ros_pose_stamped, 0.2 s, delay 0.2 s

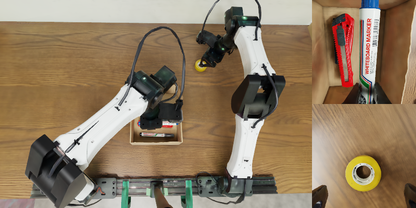R 523 -219 77, 15 30 -94, 86 -51 -2, 79. L 217 12 141, -13 -17 -98, -99 0 14, 14. Camera 60 29 788, 33 -4 -94, -1 -100 3
right_pose: {position: {x: 0.5229, y: -0.2187, z: 0.0773}, orientation: {x: -0.856, y: -0.488, z: -0.141, w: 0.093}}
right_gripper: {position: 0.0788}
left_pose: {position: {x: 0.2172, y: 0.0116, z: 0.1407}, orientation: {x: 0.706, y: -0.699, z: 0.012, w: 0.107}}
left_gripper: {position: 0.0139}

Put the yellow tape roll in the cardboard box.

right_pose: {position: {x: 0.5211, y: -0.2164, z: 0.0409}, orientation: {x: -0.855, y: -0.491, z: -0.138, w: 0.095}}
right_gripper: {position: 0.0797}
left_pose: {position: {x: 0.2060, y: 0.0151, z: 0.0848}, orientation: {x: 0.704, y: -0.695, z: -0.031, w: 0.142}}
left_gripper: {position: 0.0000}
